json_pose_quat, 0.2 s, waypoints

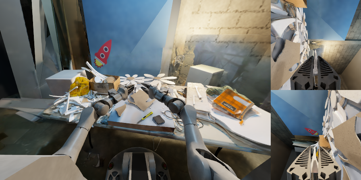R 478 -37 224, 82 57 -3, -1 -4 -100, 31. L 465 39 225, 81 -59 0, 0 0 100, 17. Base. Camera -236 26 601, 86 0 -51, 0 -100 0
{"right": {"position": [0.478, -0.037, 0.224], "rotation": [0.613, -0.641, 0.321, -0.331], "gripper": 0.031}, "left": {"position": [0.465, 0.039, 0.225], "rotation": [0.629, 0.630, 0.322, 0.322], "gripper": 0.017}, "base": [0.000, 0.000, 0.000]}

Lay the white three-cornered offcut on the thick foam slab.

{"right": {"position": [0.478, -0.024, 0.222], "rotation": [0.628, -0.629, 0.325, -0.323]}, "left": {"position": [0.465, 0.039, 0.224], "gripper": 0.014}}
